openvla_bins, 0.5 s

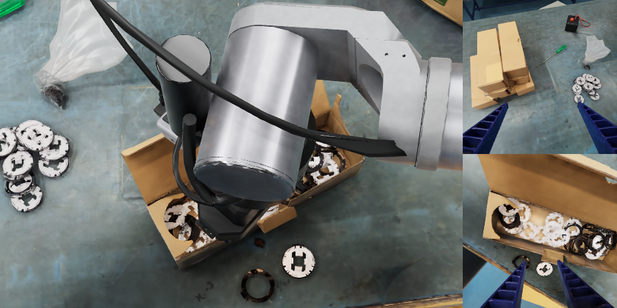R 22 61 668, -6 31 95, 66 -70 27, 48. L -491 18 503, 12 -50 86, 99 11 -7, 103. Camera 727, -1 -38 -92

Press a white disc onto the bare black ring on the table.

140 107 157 128 128 128 104 128 128 128 128 128 128 255
